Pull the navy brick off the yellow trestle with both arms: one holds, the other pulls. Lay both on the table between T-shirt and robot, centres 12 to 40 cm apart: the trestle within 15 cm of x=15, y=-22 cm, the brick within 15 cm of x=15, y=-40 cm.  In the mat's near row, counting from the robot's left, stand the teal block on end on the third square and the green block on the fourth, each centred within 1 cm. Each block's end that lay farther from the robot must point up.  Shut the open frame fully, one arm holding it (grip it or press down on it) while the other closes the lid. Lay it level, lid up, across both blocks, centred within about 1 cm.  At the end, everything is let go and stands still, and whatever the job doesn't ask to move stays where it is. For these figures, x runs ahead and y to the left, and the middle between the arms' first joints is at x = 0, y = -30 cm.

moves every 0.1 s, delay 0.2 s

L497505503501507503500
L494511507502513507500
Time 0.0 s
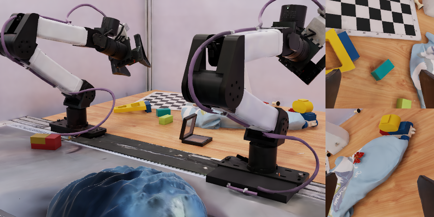C513 R596533512558520579559557443088 L482547603553534578583459461087

L492516510503519510500
L495518508504525512500
L501516505506530512500
L503511505508532511500
L503507506509532510494
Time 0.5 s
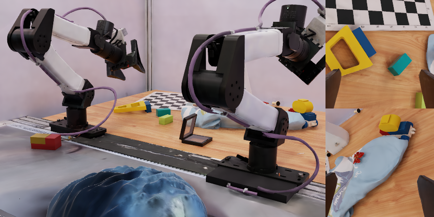C513 R596533512558520579559557443088 L477553607557541571582465454087

L502503508511532509494
L502497510513532509494
L501496511513532509500
L500497510512532509500
L498502510511531509500
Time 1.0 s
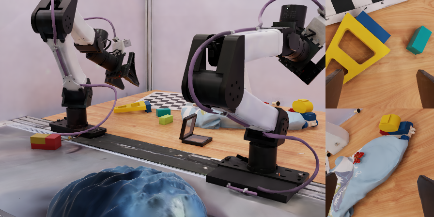C513 R596533512558520579559557443088 L474563610570551550567477429080

L496506508509531509500
L495508506508531509500
L498502502507524506500
L499501501506522505500
L499501499505520504500
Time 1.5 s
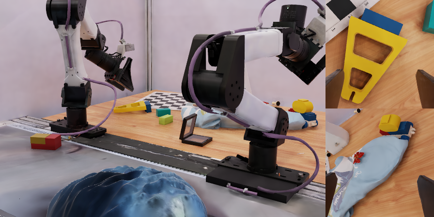C513 R596533512558520579559557443088 L471568616575558531544489411080

L498501503504519504500
L499500501503514502500
L500499499503513501494
L500497499503512501494
L499498502502513501500
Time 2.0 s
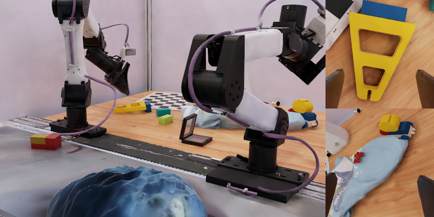C513 R596533512558520579559557443088 L470571617575563520529496404078

L499499503502512501500
L499500502501512501500
L500497499501509500500
L501495499500506499500
L501494498500504499500
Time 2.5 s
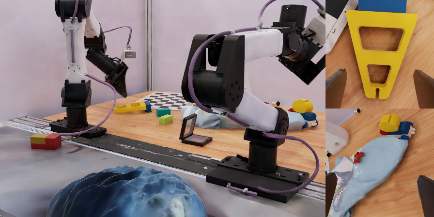C513 R596533512558520579559557443088 L469573618574566513518499402074

L501493498500503498500
L501493499
L501493500
L502494500
L503496499
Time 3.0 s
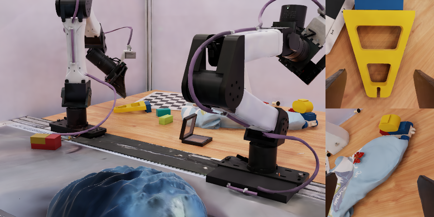C513 R596533512558520579559557443088 L469573618574566511515500401074

L503498498
L502499498
hold
hold
hold
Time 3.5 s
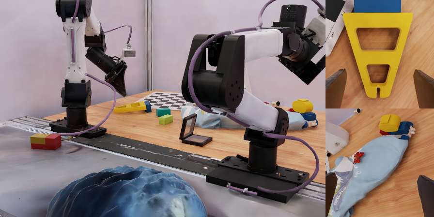C513 R596533512558520579559557443088 L469572618576565509513499401074

hold
L498510501
L496521501
L495529501
L495533499
L496531497
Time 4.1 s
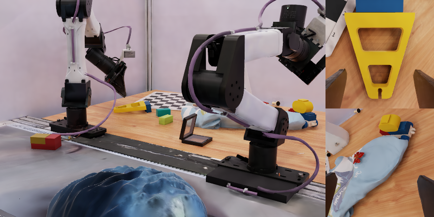C513 R596533512558520579559557443088 L469574619576564510514499401074

L497523499
L498519499
L498516498501500501500
L499516497
L498516495
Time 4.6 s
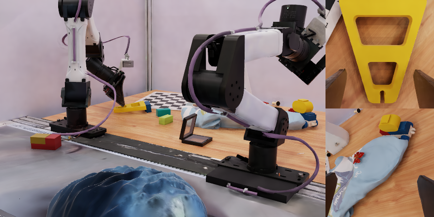C513 R596533512558520579559557443088 L467582619576565510514499401074

L498517495
L497517494
L498516494
L498512494
L499509494
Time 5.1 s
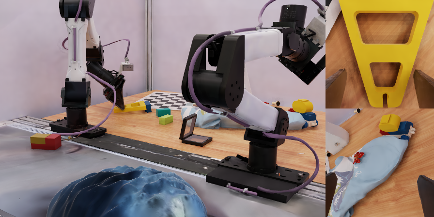C513 R596533512558520579559557443088 L467586620576565510514499401074

L499508494
L499508494
L499508493
L499507493
L499504496
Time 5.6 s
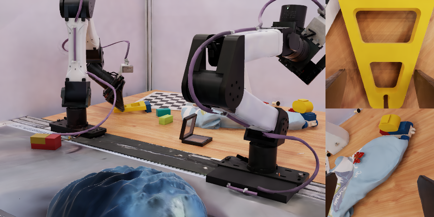C513 R596533512558520579559557443088 L467587619576565510514499401074

L499502499
hold
hold
hold
hold
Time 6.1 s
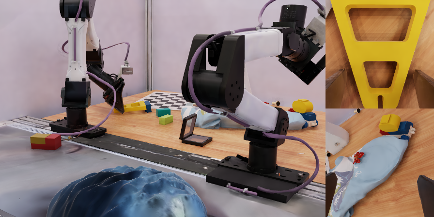C513 R596533512558520579559557443088 L467588618576565510514499401074

L499500500500500501460
L499500500500500501460
L499500500500500501460
L499500500500500501460
L499500500500499501460
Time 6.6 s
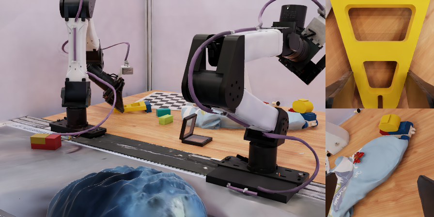C513 R596533512558520579559557443088 L467588618576565510514499401054

L499500500500499501460
R488502503499492497500 L499487500500501501490
R477504506498485494500 L499473499500502501490
R470506507497481492500 L501460494501505502490
R467507507496479490500 L505449490502507501490
R469507506496480490500 L508445487503508501490
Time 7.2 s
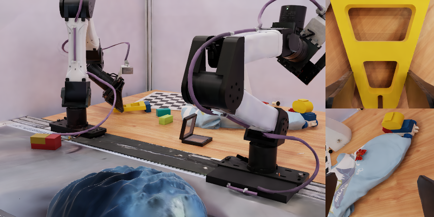C513 R594534513553519582563556446088 L466587617575566508513497401054

R471507506496481490500 L511455474501510501490
R472507506496481491500 L516467462500512501490
R472507506496481491500 L518476454499513501490
R480506503497486492500 L514484464499510501490
R479506503497486492500 L513488461498509501490
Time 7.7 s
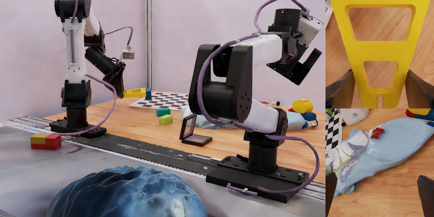C513 R583535516533518592579547462088 L469571610573568503502502400054

R478506503497485492500 L514490459498509501490
R474507504497483491500 L516489452499511501490
R480506503498486493500 L513489462499509501490
R479507503498486492500 L512489463498508501490
R478506503498485492500 L512491461497507502490
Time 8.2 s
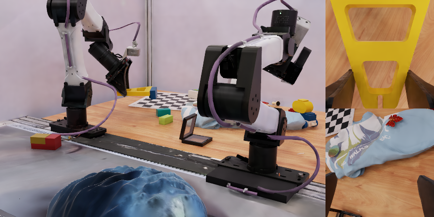C513 R575537518519519596588541475088 L474567595572570494489503401054

R474507505497483491500 L515491453496509502490
R480506503498486493500 L511491462497506501490
R481507504497487493500 L511490463496505501490
R481507504497486492500 L511492462496505502490
R476508505497483491500 L514491454496508503490
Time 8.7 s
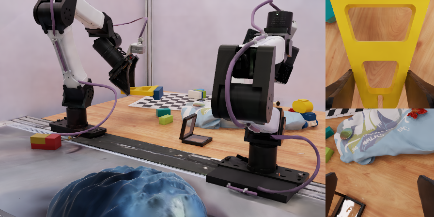C513 R568538519505520598593535488088 L478564583569571487478504403054

R481505504498487493500 L510492463496506502490
R481503503499487492500 L509492465496504502490
R480502504500486492500 L509494464495504503490
R477502505500483491500 L513492456496506504490
R482500504500487492500 L511491467497504502490
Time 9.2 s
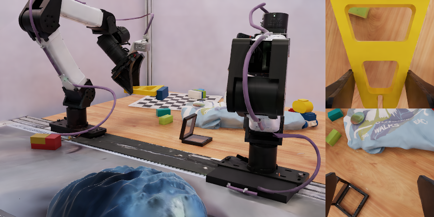C513 R561541521492525597596529501088 L482561570566572479467503406054

R482498505501486492500 L511492470498502502490
R480494505502485491500 L513493471498502502490
R476494506502483491500 L517491463500505502490
R481490506504486492500 L515491471500503500490
R477487507505483491500 L513502484500501499490
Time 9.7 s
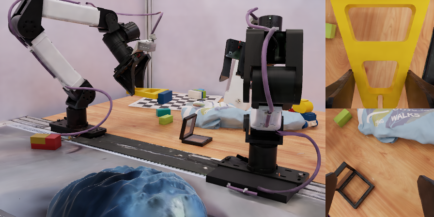C513 R553546522476532591596524517088 L485560552557576468452498412054

R473485509506480490500 L513512493500500498490
R465486511505475488500 L511512497
R462488512505473488500 L510506497
R462489512505473488500 L511496500501499495490
R463488512506472488500 L511495501500499496490
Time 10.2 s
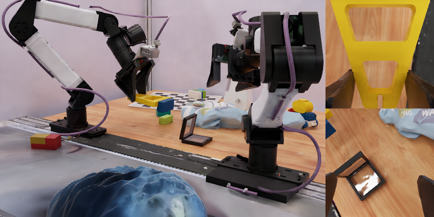C513 R542549524458540581591518539088 L486563546553577466449497414054

R462487512506472489500 L509496500500499497490
R462487511506472489500 L508496499
R461491509505471490500 L507496499500500497490
R461493507505471490500 L505496500
R465501506503473491500 L503497501
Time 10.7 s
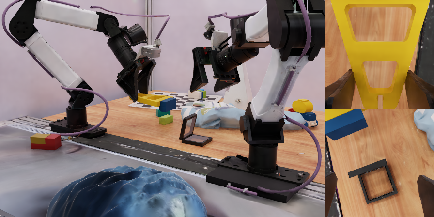C513 R530551528441549565577510563088 L488563547555576467449499414054

R470507503503477492500 L502498500
R475509501503480494500 L501498500
R482504500503485496500
R487501502504489498500
R491499502505493500500
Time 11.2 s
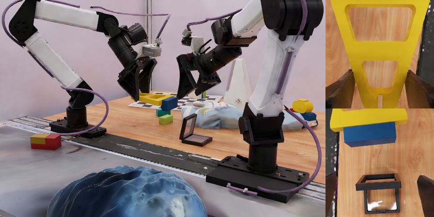C513 R519557530432557546559505581088 L489562547557575467450500414054

R493499502505495501500
R493500502505495502500
R494505500503495501500
R494508498502495501500
R495509498502496501500
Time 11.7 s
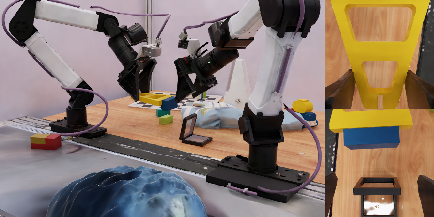C513 R518558531431557544555502583088 L489562547557575467450500414054

R495507498503496501500
R494504499503496501500
R494500500503496501500
R494498500503496501500
R495498499502496501500
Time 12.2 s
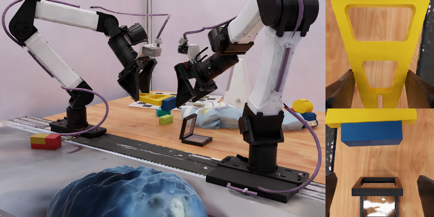C513 R518562531431557544555502584088 L489562547557575467450500414054

R495499498502496501500
R495499498502496501500
R495499498502497501500
R496500498
R498500498
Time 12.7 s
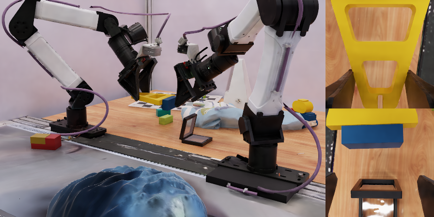C513 R517561531429556544553501585088 L489562547557575467450500414054

hold
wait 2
R494501504
R487503507
R483505511
R484505513
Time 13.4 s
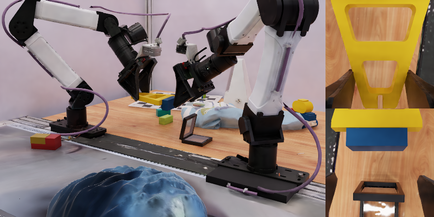C513 R515562530428555542550501586088 L489562547557575467450500414054

R488501516501504500500
R491495517502504501500
R492493517503504501500
R493492517503505501500
R492491517503505501500
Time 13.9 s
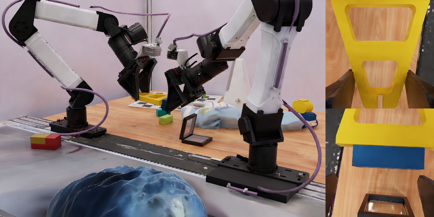C513 R510566531427556539548502588088 L489562547557575467450500414053

R491490517503505501500
R491491518502504501500
R493490517502504501500
R496489516503504501500
R498488514503505501500
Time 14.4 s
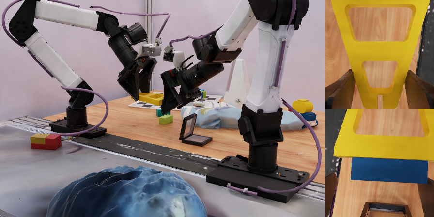C513 R507567533427556538548502588088 L489562547557575467450500414053

R499488513503505501500
R499489512502504501500
R499489512502504500500
R499490511502503500500
R500494507
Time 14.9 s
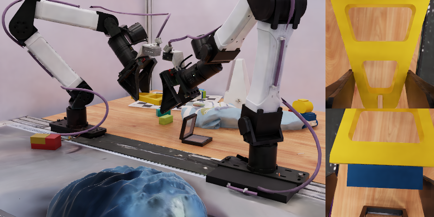C513 R506566534427555540549502587088 L489562547557575467450500414053

R501500502
R501503499
R501503499
R500501499
hold
